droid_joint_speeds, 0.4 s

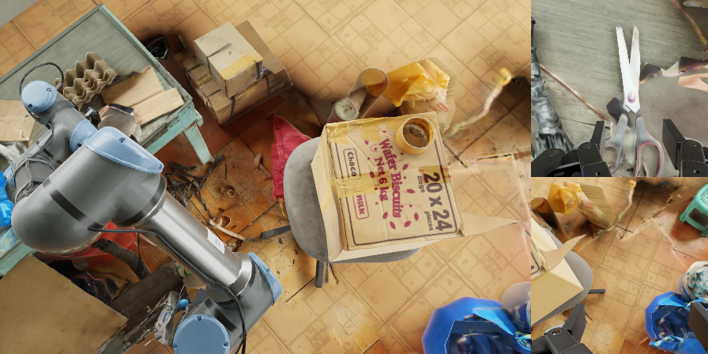R joints -72 -54 -113 -76 83 14, 375 -332 548, 48 2 -88, 3 -100 -1, 87. L joints -15 -134 -94 -42 90 -10, 301 875 50, 0 -1 -100, 99 -11 0, 51. Camera 181 225 1297, 20 10 -97, 46 -89 0

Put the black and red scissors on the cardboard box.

[0.00, 0.00, 0.00, 0.00, 0.00, 0.00, 0.00, 0.00, -0.10, 0.00, 0.11, 0.01, -0.02, 0.42]
